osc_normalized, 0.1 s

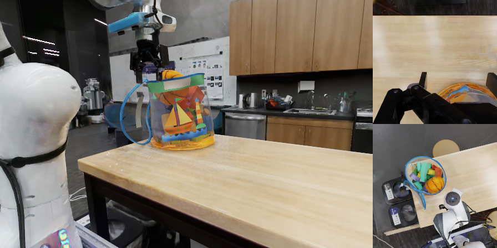R 346 8 266, -10 -4 -99, 7 100 -5, 88. Camera -173 -472 259, 82 54 -18, 55 -84 -3

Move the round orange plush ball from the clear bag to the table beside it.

[0.045, 0.013, 0.114, -0.004, -0.012, -0.103, -1.00]
